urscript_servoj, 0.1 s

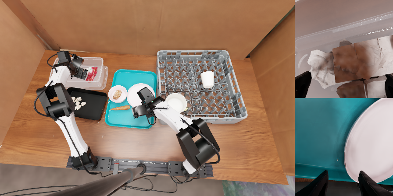R joints 37 103 64 -33 4 -77, 320 -28 66, 31 13 -94, 86 38 34, 37. L joints 21 141 114 -32 0 33, 558 464 46, 47 19 -86, -15 -95 -29, 92. Camera 35 -36 872, 40 2 -92, 6 -100 1
servoj([0.6406, 1.8012, 1.1222, -0.5821, 0.0779, -1.3415]) # right
rq_move(152) # right
servoj([0.3610, 2.4632, 1.9971, -0.5636, -0.0083, 0.5705]) # left
rq_move(3) # left

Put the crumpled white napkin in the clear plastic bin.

servoj([0.3615, 2.3722, 2.0107, -0.6557, -0.0077, 0.5705]) # left
